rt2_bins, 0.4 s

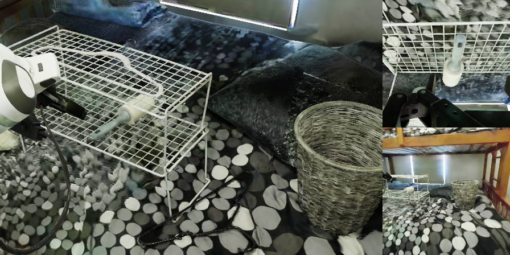R 285 441 319, 48 37 -79, -61 80 1, 88. Camera 263 -499 968, 27 74 -62, 94 -34 0

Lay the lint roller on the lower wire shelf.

0 128 128 128 128 128 128 1
